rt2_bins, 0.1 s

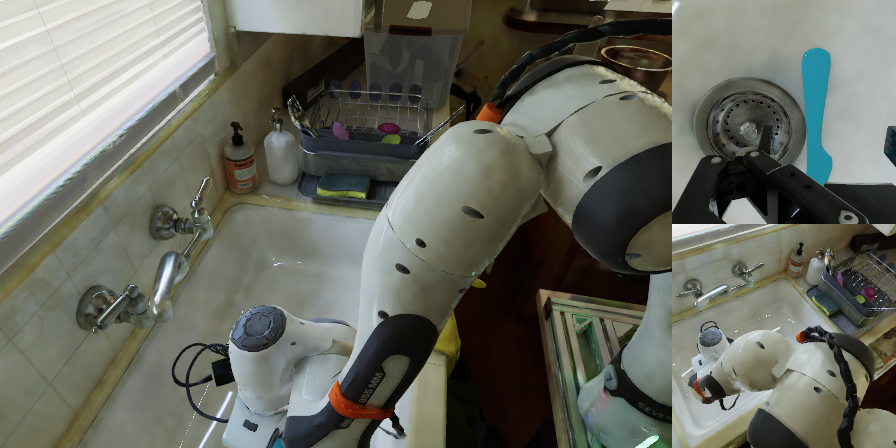R 552 164 54, 0 2 -100, -80 -60 -1, 82. Camera 391 433 828, 18 -73 -66, -97 -24 0

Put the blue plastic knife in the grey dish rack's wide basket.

0 128 129 126 128 128 130 19
